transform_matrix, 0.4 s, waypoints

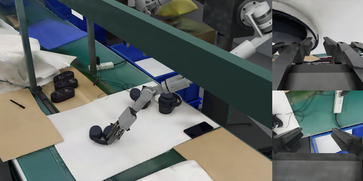R 413 -475 304, 5 1 -100, -2 -100 -1, 74. L 766 290 48, 62 -7 -78, 13 99 1, 31. Camera 1079 1700 1188, -27 -82 -50, -95 31 0
right matrix: 0.998 -0.017 0.055 0.413 -0.017 -1.000 0.009 -0.475 0.054 -0.010 -0.998 0.304; gripper: 0.074
left matrix: -0.774 0.132 0.619 0.766 0.111 0.991 -0.072 0.290 -0.623 0.013 -0.782 0.048; gripper: 0.031

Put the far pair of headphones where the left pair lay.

right matrix: 0.998 -0.015 0.054 0.412 -0.015 -1.000 0.009 -0.474 0.054 -0.010 -0.998 0.302
left matrix: -0.765 0.130 0.631 0.770 0.104 0.992 -0.078 0.288 -0.636 0.006 -0.772 0.035; gripper: 0.033
